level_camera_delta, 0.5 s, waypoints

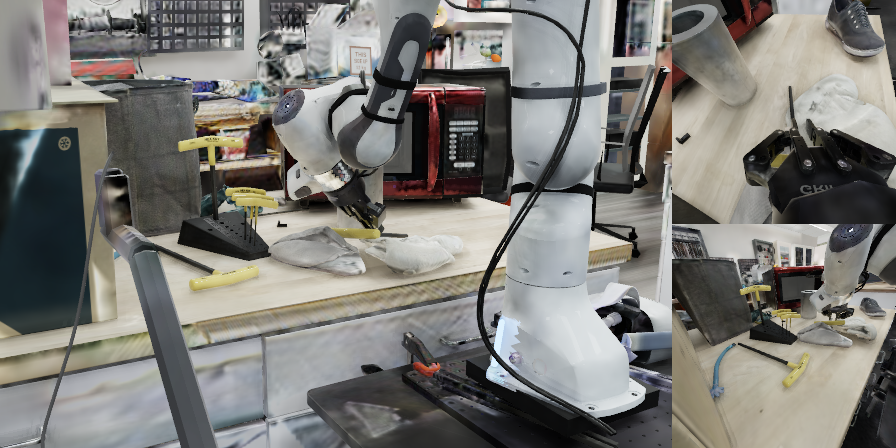R 72 365 1394, 44 72 53, 69 10 -72, 22. Camera 415, 0 25 97, 100 0 0

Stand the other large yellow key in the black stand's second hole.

R493511510503500503501
